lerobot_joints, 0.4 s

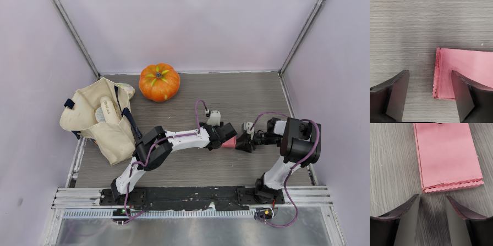R joints -16 101 42 -40 -61 -100, 252 -242 19, 17 86 -47, 98 -21 -2, 40. L joints -64 127 96 -36 -41 -57, 289 -96 44, 71 3 -70, 3 -100 -1, 65. Camera -168 12 962, 50 1 -87, -1 -100 -2
{"right_j1.pos": -16.3, "right_j2.pos": 100.7, "right_j3.pos": 41.8, "right_j4.pos": -40.5, "right_j5.pos": -61.4, "right_j6.pos": -99.5, "right_grip.pos": 45, "left_j1.pos": -64.2, "left_j2.pos": 127.3, "left_j3.pos": 95.7, "left_j4.pos": -36.0, "left_j5.pos": -41.4, "left_j6.pos": -57.4, "left_grip.pos": 74}

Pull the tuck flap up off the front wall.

{"right_j1.pos": -16.0, "right_j2.pos": 101.7, "right_j3.pos": 43.1, "right_j4.pos": -39.8, "right_j5.pos": -61.3, "right_j6.pos": -99.0, "right_grip.pos": 46, "left_j1.pos": -64.2, "left_j2.pos": 127.7, "left_j3.pos": 95.4, "left_j4.pos": -36.1, "left_j5.pos": -40.6, "left_j6.pos": -56.5, "left_grip.pos": 74}
